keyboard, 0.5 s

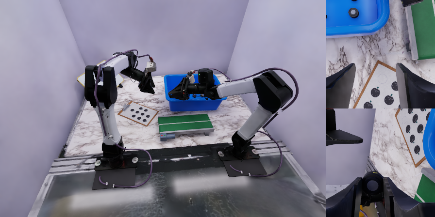R 53 518 675, -91 25 34, 33 92 21, 28. L -54 508 713, 86 51 4, 0 7 -100, 52. Camera 710, 0 68 73, 100 0 0

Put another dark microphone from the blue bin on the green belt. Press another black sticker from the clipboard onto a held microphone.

R> a8 f22 s16 i9 q8 l17 x13 L> a33 f31 w11 e1 j16 x12
